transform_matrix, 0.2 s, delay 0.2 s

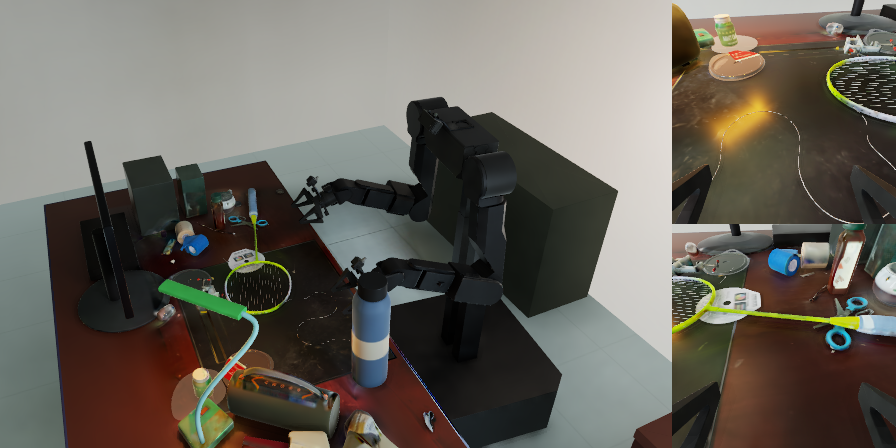R 559 -231 72, 93 1 -37, 1 -100 0, 99. L 562 235 71, 93 1 -36, 0 -100 -3, 99. Base. Camera 989 1514 1252, -25 -79 -56, -95 31 0
right matrix: 0.366 0.011 0.931 0.559 0.008 -1.000 0.008 -0.231 0.931 0.005 -0.366 0.072; gripper: 0.099
left matrix: 0.360 -0.002 0.933 0.562 -0.029 -1.000 0.010 0.235 0.933 -0.031 -0.360 0.071; gripper: 0.099
base: 0.000 0.000 0.000

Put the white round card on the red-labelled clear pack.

right matrix: 0.366 0.011 0.931 0.559 0.009 -1.000 0.008 -0.231 0.931 0.005 -0.366 0.072
base: 0.016 0.000 0.000
